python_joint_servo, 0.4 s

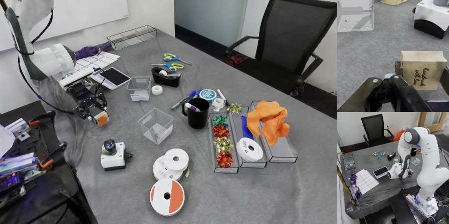R joints -1 36 21 -143 -84 103 -1, 358 -68 53, 16 -89 -44, -99 -17 -3, 48. Camera 267 -716 612, 39 62 -68, 82 -58 -5
arm.servo_j([-0.019, 0.635, 0.371, -2.500, -1.470, 1.794, -0.013])
arm.gripper.move(0.048)

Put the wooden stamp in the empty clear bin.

arm.servo_j([-0.227, 0.348, 0.433, -2.620, -1.400, 2.196, -0.236])
arm.gripper.move(0.008)
